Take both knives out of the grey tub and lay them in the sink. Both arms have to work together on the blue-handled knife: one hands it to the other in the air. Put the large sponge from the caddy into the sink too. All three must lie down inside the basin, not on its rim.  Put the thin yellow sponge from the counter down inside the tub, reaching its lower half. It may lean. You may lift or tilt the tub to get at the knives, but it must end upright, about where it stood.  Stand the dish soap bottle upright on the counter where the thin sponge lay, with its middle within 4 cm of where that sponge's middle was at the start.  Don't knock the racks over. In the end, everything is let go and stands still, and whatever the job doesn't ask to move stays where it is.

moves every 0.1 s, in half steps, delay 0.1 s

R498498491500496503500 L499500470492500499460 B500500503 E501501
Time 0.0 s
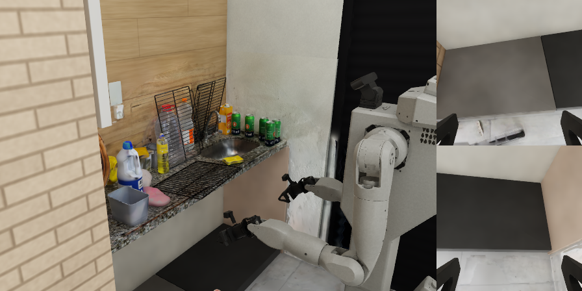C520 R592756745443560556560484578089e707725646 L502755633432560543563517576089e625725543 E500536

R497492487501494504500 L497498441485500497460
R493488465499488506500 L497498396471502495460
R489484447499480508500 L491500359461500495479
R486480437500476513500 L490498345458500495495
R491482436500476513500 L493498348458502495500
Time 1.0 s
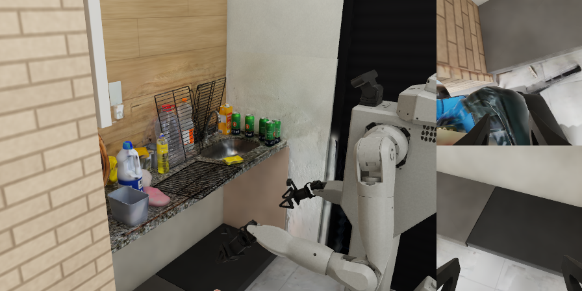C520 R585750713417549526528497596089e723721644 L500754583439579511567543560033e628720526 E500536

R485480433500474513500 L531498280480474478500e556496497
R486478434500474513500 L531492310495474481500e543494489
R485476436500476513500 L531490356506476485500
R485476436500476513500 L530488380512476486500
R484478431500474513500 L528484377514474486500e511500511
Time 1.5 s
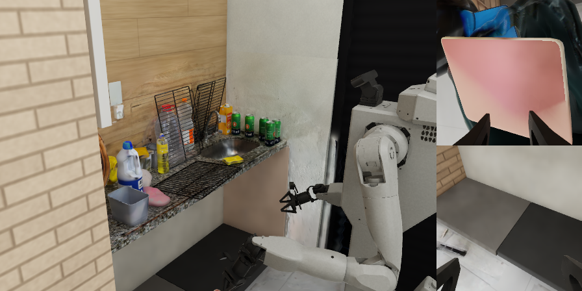C520 R581746693408539504504501600089e728719645 L506752538453588497560534572033e637720526 E500536

R484476434500474513500 L526482365516470488500e502502516
R485476438500476513500 L524482375516472488500
R483476437500476513500 L522484379514474486500
R482476435500476513500 L520482370514472486500e466498499
R481474436498476514500 L511488397511478491500e466500509
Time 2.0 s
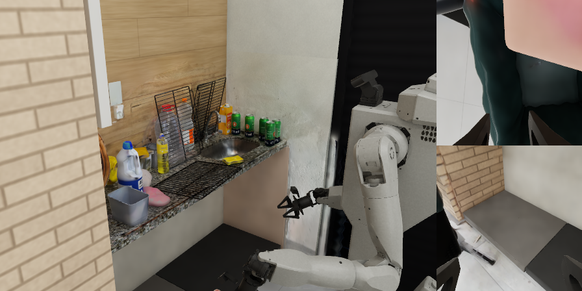C520 R577743673406529480480503598089e730719647 L514749502467594498542516589033e636720526 E500536

R479474440500476516500 L503496439509486495500
R481480446500478513500 L500510490508496497500
R484480454500480510500 L499514496e483508549
R485480468502486509500 L498514501e479512567
R487484477502490509500 L494516512
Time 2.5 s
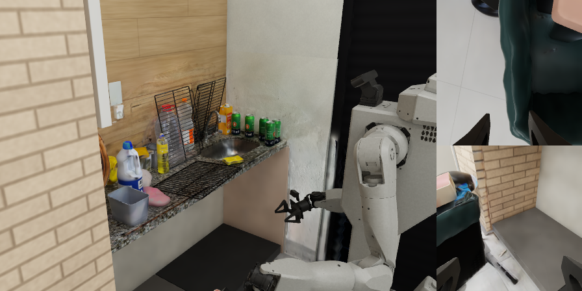C520 R574739656410519461461502592089e727719649 L515751491469595497536515592033e631721530 E500536

R490488487501494504500 L495512519
R492490493500496503500 L500506503e484504545
R494490502 L499498496e484504541
R496492508 L493496508
R496492508 L495498516
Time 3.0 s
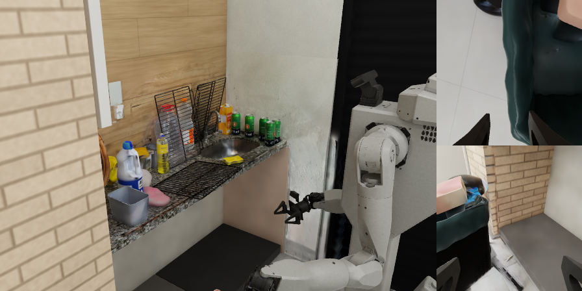C520 R573738653411517457457502590089e726720650 L515753492469595498537514592033e627723538 E500536

R496492508 L501496504
R496494508 L502496499
R497496505
R498496504
R500496503 L500496503
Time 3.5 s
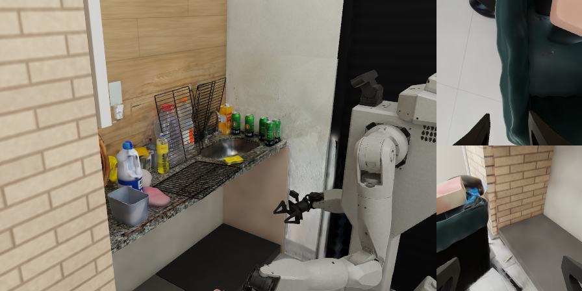C520 R573738654411517457457501590089e725719650 L514753494469595499537513592033e627722539 E500536

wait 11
R500484500e500484500 L500484500e501484502
R500470500e500470500 L502470499e501470502
R500460500e500458500 L499458498e500460500
R500456500e500456500 L499454498e500456500
R500454500e500454500 L499454498e500454500
R500454500e500454500 L500454500e501454502
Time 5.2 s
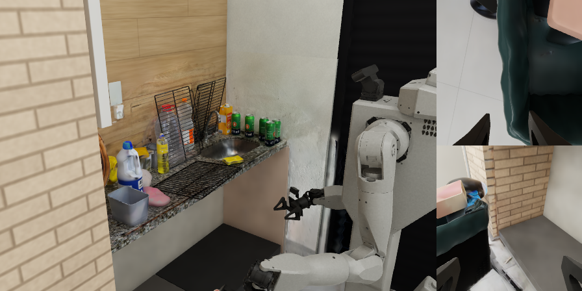C520 R573732654411517457457501590089e725714650 L515747494469595499537513592033e627717539 E500536

R500456500e500454500 L499454498e500456500
R500456500e500456500 L499456498e500456500
R500454500e500456500 L500456497e500456500
R500454500e500454500 L500456500e501456502
R500454500e500454500 L499454498e500454500
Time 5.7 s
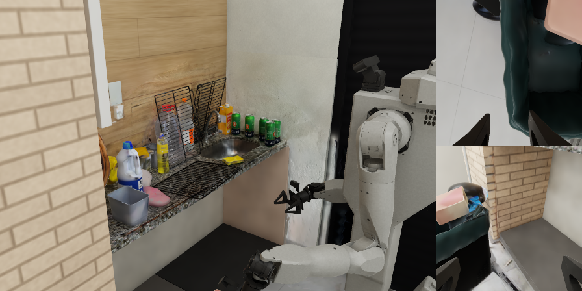C520 R573723654411517457457501590089e725704650 L515738494469595499537513592033e627707539 E500536

R500454500e500454500 L499454498e500454500
R500456500e500456500 L500454500e500456500
R500456500e500456500 L500456500e500456500
R500456500e500456500 L499456498e500456500
R500456500e500454500 L499454498e500454500
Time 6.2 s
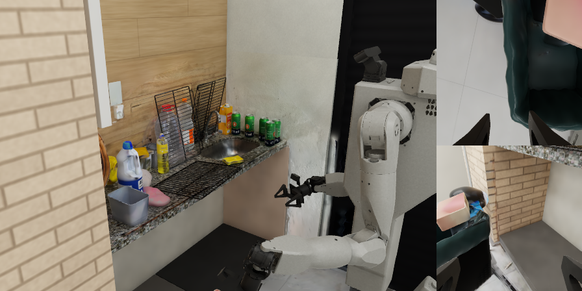C520 R573715654411517457457501590089e725696650 L515730494469595499537513592033e627699539 E500536

R500454500e500454500 L499454498e500454500
R500454500e500454500 L500454500e500454500
R500454500e500456500 L500456500e501456502
R500454500e500456500 L499456498e500456500
R500456500e500456500 L499456498e500456500
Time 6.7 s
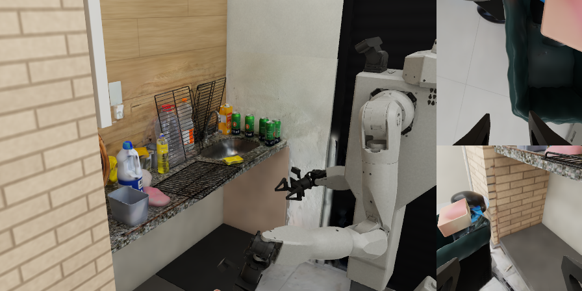C520 R573705654411517457457501590089e725686650 L515720494469595499537513592033e627689539 E500536

R500454500e500454500 L500454500e500454500
R500454500e500454500 L500454500e501454502
R500456500e500454500 L500454500e500454500
R500456500e500456500 L499456498e500456500
R500454500e500456500 L499456498e500456500
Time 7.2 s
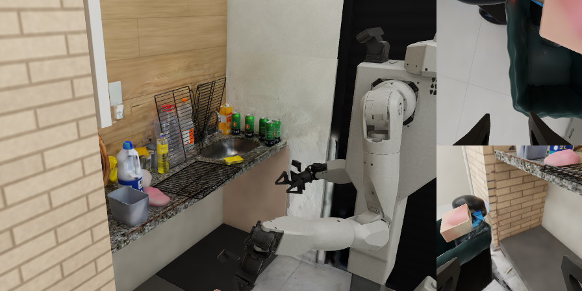C520 R573696654411517457457501590089e725678650 L515711494469595499537513592033e627681539 E500536

R500454500e500456500 L500456500e500456500
R500454500e500454500 L500454500e501456502
R500454500e500454500 L500454500e500454500
R500454500e500454500 L499454498e500454500
R500456500e500454500 L499456498e500456500
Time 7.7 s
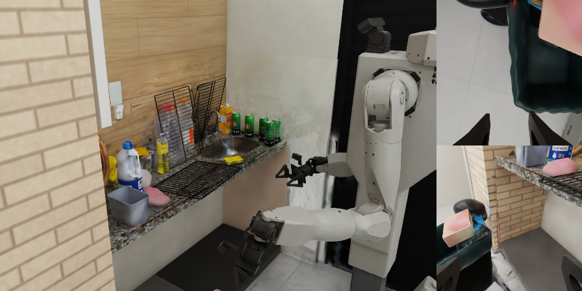C520 R573688654411517457457501590089e725669650 L515702494469595499537513592033e627672539 E500536

R500456500e500456500 L500456500e500456500
R500454500e500456500 L500454500e501456502
R500454500e500454500 L500454500e500456500
R500456500e500454500 L499454498e500454500
R500456500e500454500 L499454498e500454500
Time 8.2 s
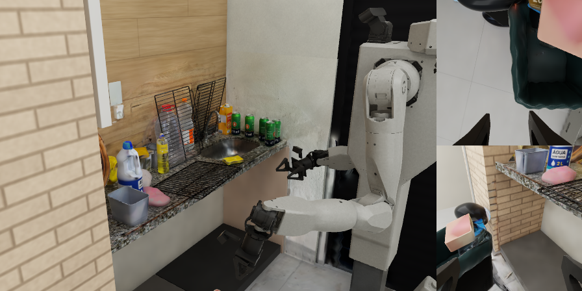C520 R573679654411517457457501590089e725660650 L515694494469595499537513592033e627663539 E500536

R500454500e500454500 L500456500e500456500
R500454500e500456500 L500456500e501456502
R500454500e500456500 L499454498e500456500
R500454500e500454500 L499454498e500456500
R500454500e500454500 L500454500e500454500
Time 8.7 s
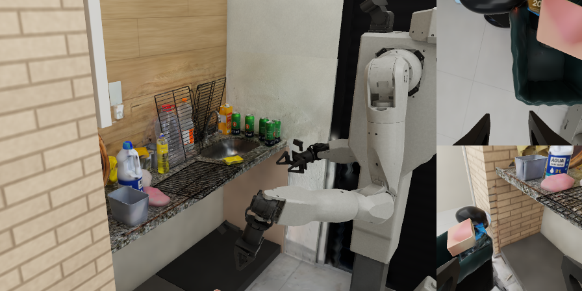C520 R573670654411517457457501590089e725652650 L515685494469595499537513592033e627655539 E500536

R499454498e500454500 L500454500e501454502
R499456498e500456500 L500456500e501456502
R500456500e500456500 L499456498e500456500
R500454500e500456500 L499456498e500456500
R500456500e500456500 L500456500e500456500
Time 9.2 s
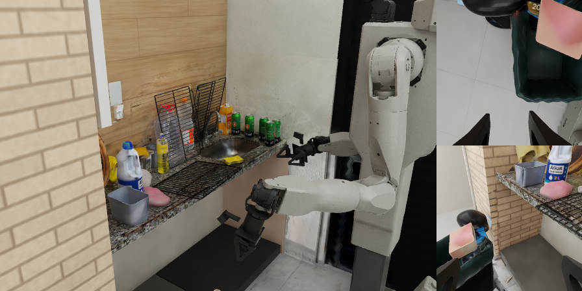C520 R573661654411517457457501590089e725643650 L515676494469595499537513592033e627647539 E500536

R500470500e500470500 L500470500e501470502
R500484500e500484500 L499484498e500484500
R500494500e500494500 L499494498e500494500
Re500496500 L499496498e500498500
Re500498500 Le501498502
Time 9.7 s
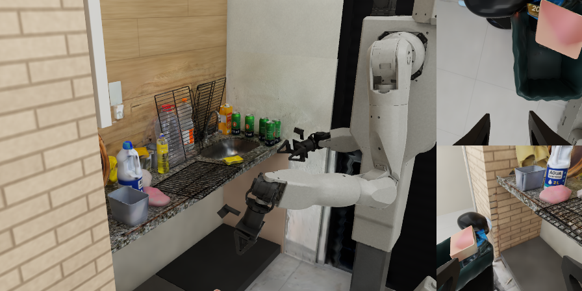C520 R573658654411517457457501590089e725639651 L515673494469595499537513592033e627642540 E500536

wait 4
B505500499
B510501497
B515501495
B518502495
B519502495
B520502494
B520502494
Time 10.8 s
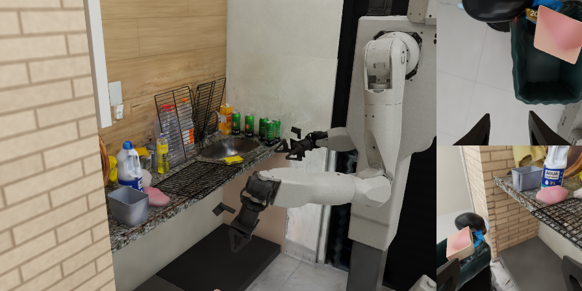C520 R569658657411517458457501590089e722639652 L510673497469595500537513592033e623642542 E500536

B520502494
B520503494
B520503494
B520503494
B520502494
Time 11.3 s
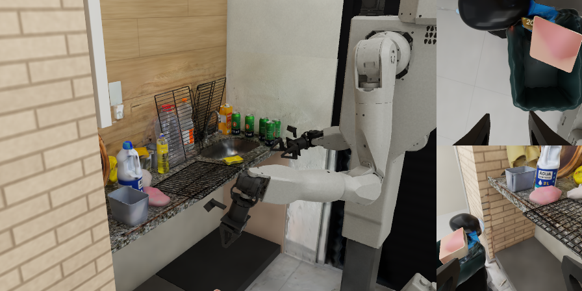C520 R565658662410517459459501591089e718639655 L503673504469595500539513591033e616642547 E500536

B520502494
B519502494
B519502494
B519503494
B520503494
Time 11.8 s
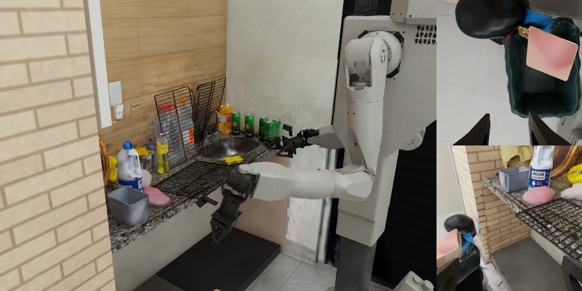C520 R561658667410517461460501592089e714639658 L497673510469595501540513591033e611642551 E500536

B520503494
B520503494
B520502494
B520502494
B520502494
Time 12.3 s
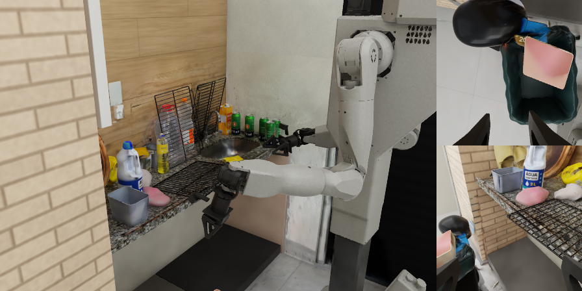C520 R557658672409517462462501592089e709639660 L490673516469595501542513590033e605642555 E500536

B520502494
B520502494
B520503494
B519503494
B519503495
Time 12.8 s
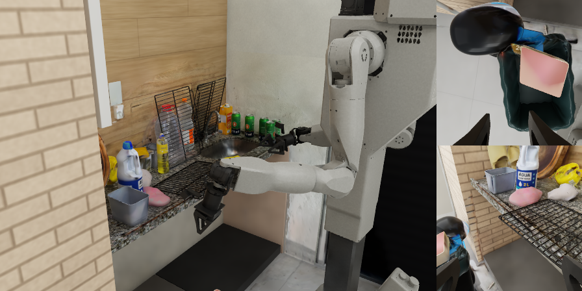C520 R553658678408517464463501593089e705639663 L483673522469595502543513589033e599642560 E500536

B519503495
B520502494
B520502494
B520502494
B520502494
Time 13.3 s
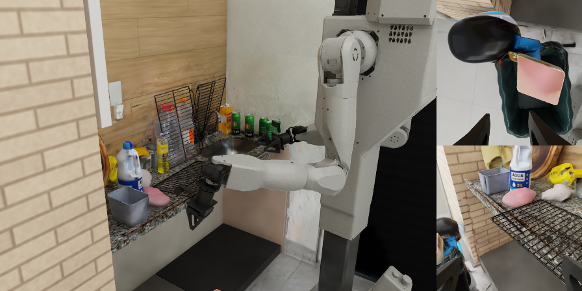C520 R549658683408517465465501594089e701639666 L476673529469595502545513588033e592642564 E500536

B520502494
B520502494
B520502494
B520502494
B519502494
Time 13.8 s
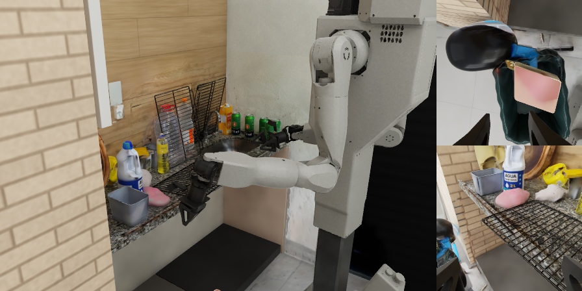C520 R545658688407517467466501594089e697639669 L471673535469595503546513588033e587642569 E500536

B519502494
B519502494
B520502494
B520502494
B520502495
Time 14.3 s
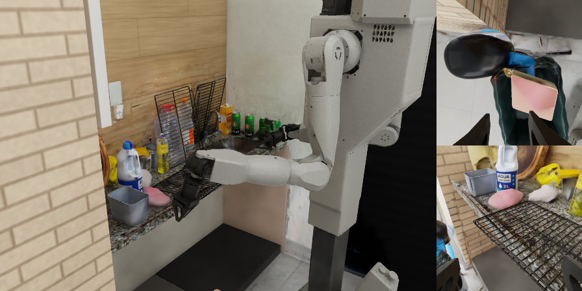C520 R541658693407517468468501595089e693639671 L464673542469595503548513587033e581642573 E500536

B520502495
B520501494
B520501494
B520501494
B520501494
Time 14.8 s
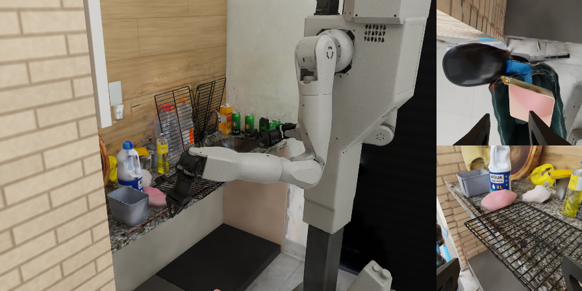C520 R538658699406517470469501595089e688639674 L458673548469595504549513586033e576642578 E500536

B520501494
B520501494
B520501494
B520501494
B520501494
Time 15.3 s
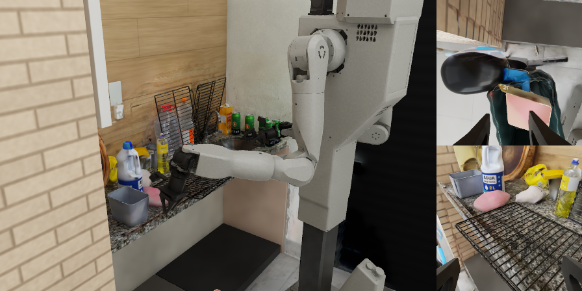C520 R534658705406517471471501596089e684639678 L451673556469595504551513585033e570642583 E500536

B520501494
B520501494
B519501494
B519501494
B519501495
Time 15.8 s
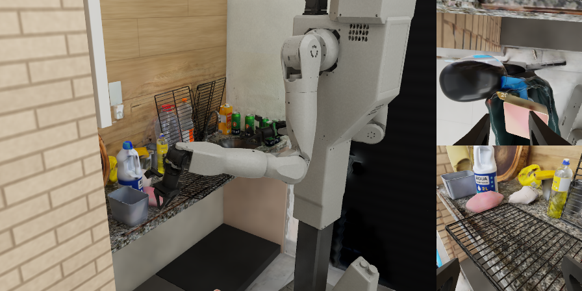C520 R530658710405517473473501596089e680639681 L446673563470595505552513584033e564642588 E500536

B520501494
B520501494
B520501494
B520501494
B520501494
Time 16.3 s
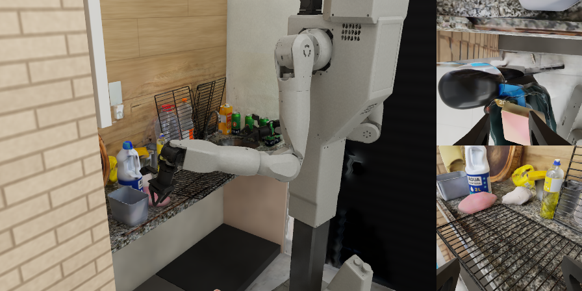C520 R527658716405517475474501597089e676639684 L440673570470595505553513584033e559642593 E500536

B520501494
B520501494
B520501495
B520501495
B520501494
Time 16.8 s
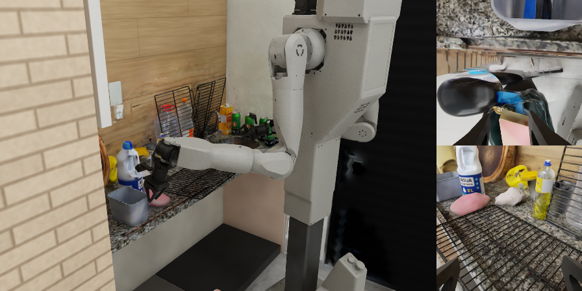C520 R523658722404517476476501597089e672639687 L434673577470595506555513583033e553642599 E500536

B520501494
B520501494
B520501494
B520501494
B520501494
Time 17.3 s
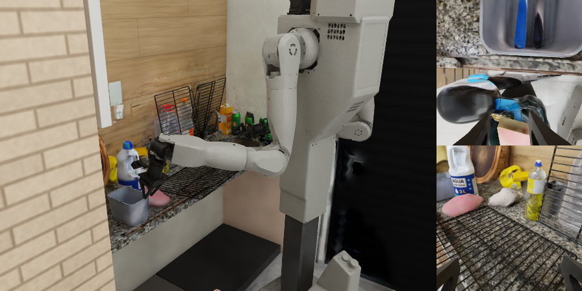C520 R520658727404517477477501597089e669639690 L429673583470595506556513582033e549642603 E500536

B520501494
B520501494
B520501494
B520501494
B520501494
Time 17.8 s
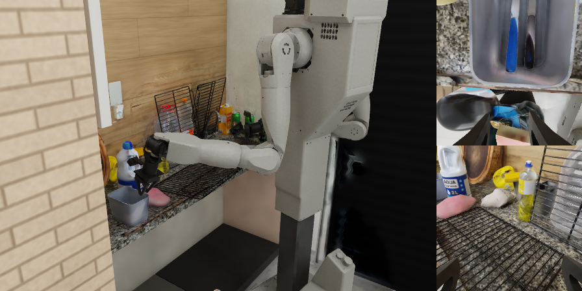C520 R517658733404517479479501598089e665639694 L424673591470595506557513581033e544642609 E500536

B520502494
B520502494
B520502494
B520501494
B520501494
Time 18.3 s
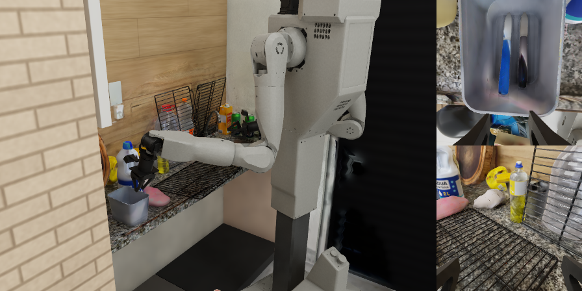C520 R514658739403517481481501598089e661639697 L418673599470595507559513580033e538642615 E500536

B520501494
B520501495
B520501495
B520501494
B520501494
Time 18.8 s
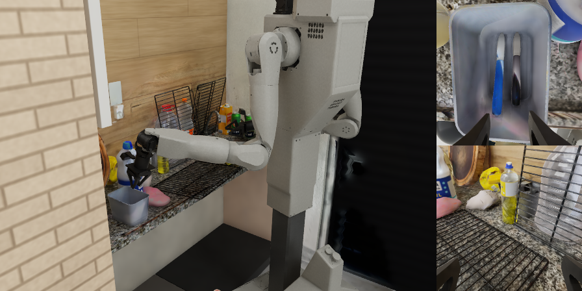C520 R511658745403517482482501598089e657639701 L413673606470595507560513579033e533642620 E500536

B520501494
B515501496
B510500498
hold
hold
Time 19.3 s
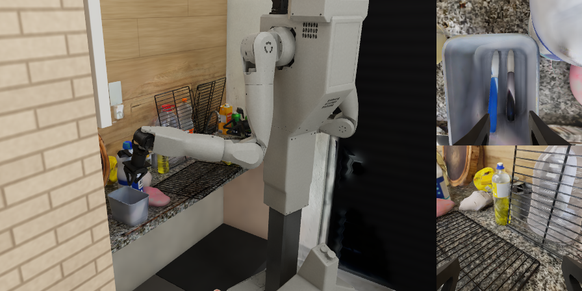C520 R509658749403517483483501599089e655639703 L409673611470595508561513578033e530642624 E500536

hold
hold
L499500482500496500500
L496504465502494501500
L496506455502492501500e486498522
L495504456500492500500e479498529
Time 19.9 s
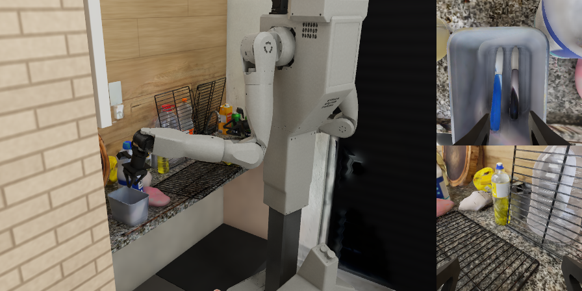C520 R509658749403517483483501599089e655639704 L409674605470595507558513580033e529642625 E500536

L493498485
L497500508
L501500506
hold
hold
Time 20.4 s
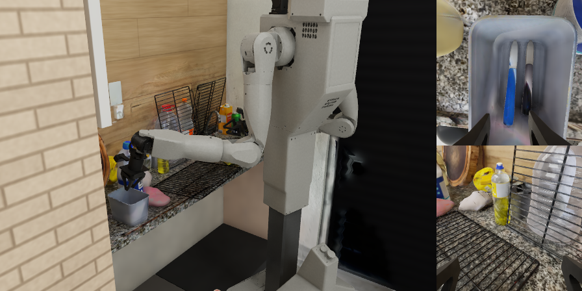C520 R509658749403517483483501599089e655639704 L408674602469595506556513582033e527642627 E500536

hold
L504510498500500497500
L505522494499502494500
L507542487496504492500
L507552483493504490500e489498512
L505548486491504489500e484496515
L497538498492502487500
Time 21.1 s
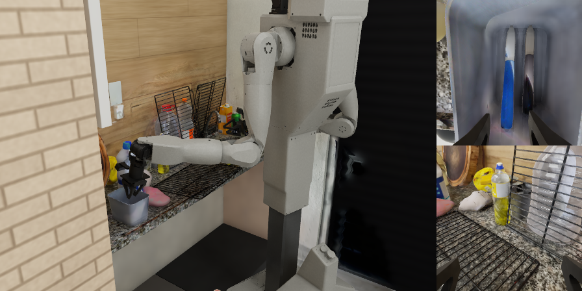C520 R509658749403517483483501599089e655639704 L410684600476597504559512580033e526642628 E500536

L493534503491504489500
L491532496491502489500
L494532491493502490500e474494516
L494532491491502491500e472494522
L493530500495500494500
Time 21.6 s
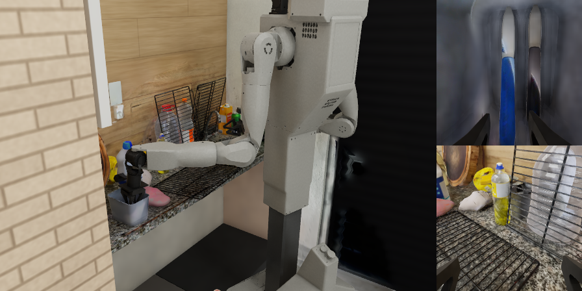C520 R509658749403517483483501599089e655639704 L409694598487599496562511577033e521642629 E500536

L496530502495500494500
L499526494
L499518492e488496521
L499510492e488496523
L497504500
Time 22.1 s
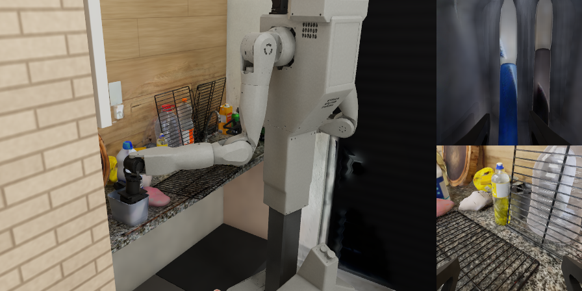C520 R509658749403517483483501599089e655639704 L409701597489599493562512577033e518641632 E500536

L500502507501502498466
L500500503500500497466
L498498499498500499481
L502500501500500500486
L500498500500500500486
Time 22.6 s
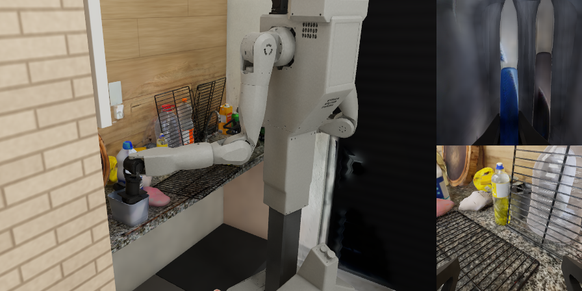C520 R509658749403517483483501599089e655639704 L409701598490599494563511577014e517641634 E500536

L500496500500500500486
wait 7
R498498496500498500460 L500488500
R494498491497496500460 L502478501
R487498483492492501467 L500462503502500504490
R480498473486490502487 L502452501
R473496466482488501500 L503446502507500507490e512500511
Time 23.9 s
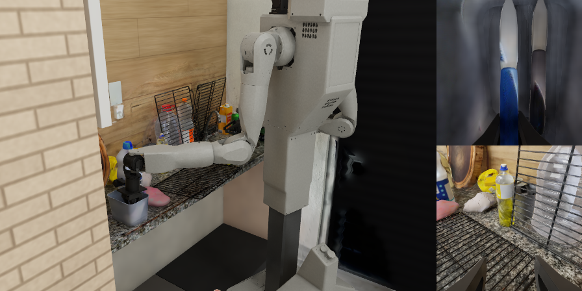C520 R507658747403515478479506598040e653640704 L409696599489599496563511577014e519642634 E500536

R471496462480486503500 L506442499509502511490e515500513
R468498462480484503500 L505436504513502519490
R470498463480484503500 L503432510520502524490
R470496463480484503500 L505432511521504525490
R470496463480484503500 L505432506520504524490e534502490
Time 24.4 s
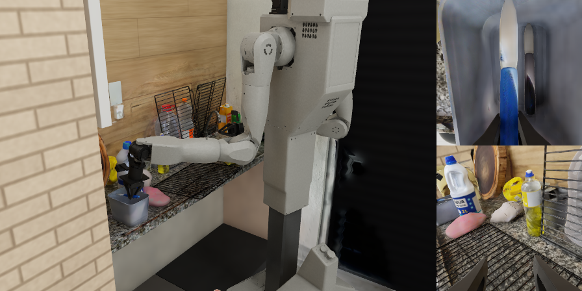C520 R501658737407507463465522591040e645641705 L410680600472596509563511577014e524642636 E500536

R468498462480486500500 L517434515522506521490e540502479
R468498462480486500500 L532438511524508518490
R468496462480484503500 L559450513530512510490
R470498463480484503500 L577458526536516504490e567500459
R469496465480486503500 L590464533539520501490e582496441
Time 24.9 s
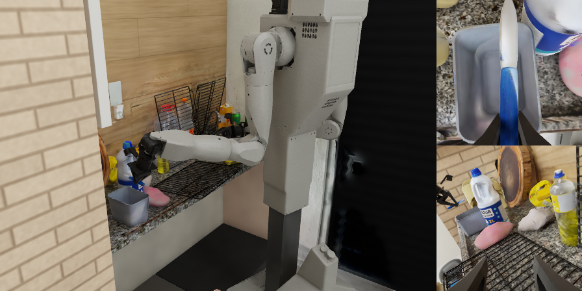C520 R494658727413497450453537580040e636643705 L418666606462585537569500573014e533643633 E500536

R468496462480484503500 L603466528541522498490e587492437
R469496460480484503500 L602472527541520495490
R468496462480484503500 L592478544539520494490
R468496462479484502500 L576482572542522493490e574484455
R469496460479484502500 L574488586541524491490e577478442
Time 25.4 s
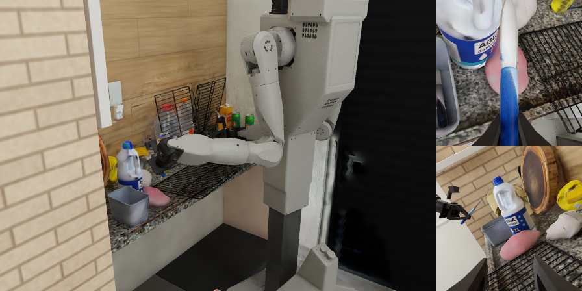C520 R488658718420487441443548567040e627643705 L438659617473566570580475555014e549642625 E500536

R469496460480486503500 L571498586539522487490
R468496462480486503500 L563504593538520485490
R468496462479484502500 L552506612541520485490e535490493
R468494462480484503500 L548504624541522485490e525492496
R470494463482486501500 L547508613538520485490
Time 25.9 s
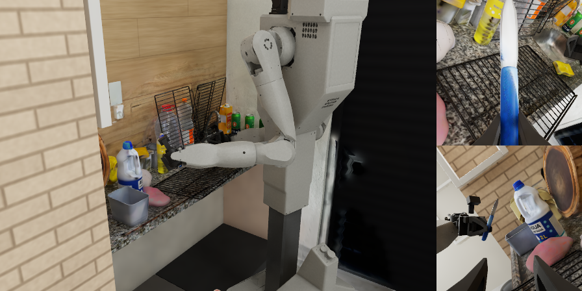C520 R481659708430472434433557547040e614643704 L455658650499533594585450518014e561640619 E500536

R471494464482486501500 L544506609539520484490
R475496467484486501500e460490511 L545506622542522483490e503498512
R477496474486488502500e465490517 L545504629542524486490e495500511
R483494483490492503500 L535504602535518489490
R486496492494496501500 L527504586530514490490
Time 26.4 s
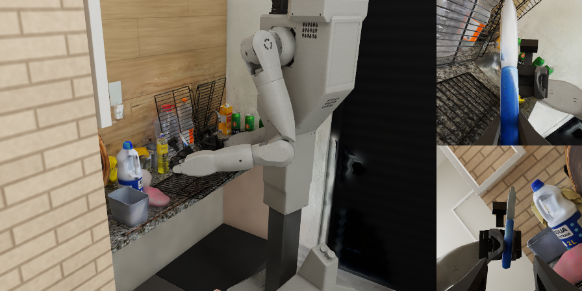C520 R476658700438463431428562532040e605641705 L467660677519501598578439486014e562640622 E500536

R491496491494496501500 L519498563522510494490e485500494
R493496493 L513496544515508496490e484498474
R496496495e497496515 L501500506
R498494499e501496516 L493502485
L497500493
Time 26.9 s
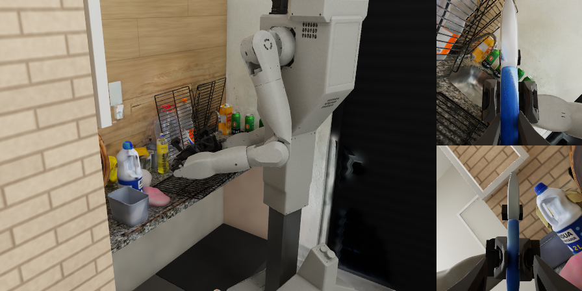C520 R474658698440459432427562527040e603641705 L470660690526485596573438471014e559640623 E500536

R500500507
R499500504
hold
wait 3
R494494495
R487492491
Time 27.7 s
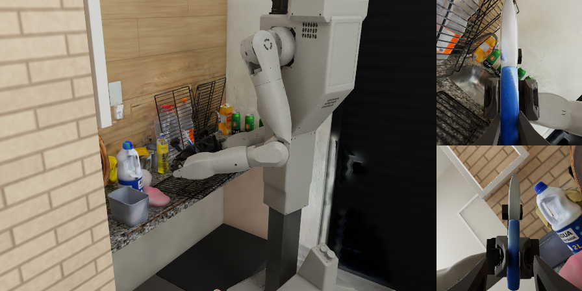C520 R474658699439460431427562528040e602641706 L470660689525486596573438471014e559640622 E500536

R475484480498498499500
R465478470
R462474460e475490504
R465474463e478492506
R473478473
